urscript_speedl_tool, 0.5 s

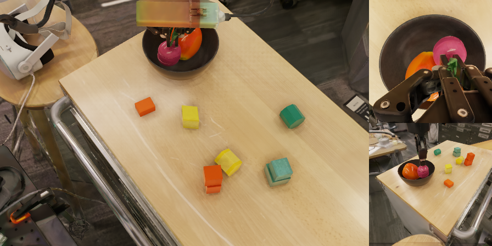R -25 624 536, -1 100 -1, -100 -1 -2, 13. Camera 726, 0 88 48, 100 0 0

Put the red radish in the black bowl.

speedl(in_tool([-0.001, 0.000, 0.010, 0.00, 0.00, 0.00]), a=5)
rq_move(102)
